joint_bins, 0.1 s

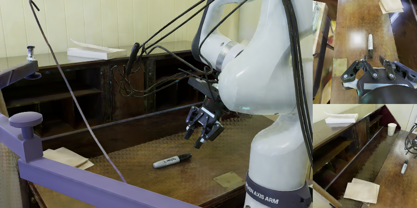R joints -32 1 5 -153 52 137 19, 369 -84 34, 17 51 -85, 98 -4 17, 53. Camera -390 557 468, 79 -53 -30, -55 -83 0

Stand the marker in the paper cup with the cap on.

128 128 128 128 128 128 128 156
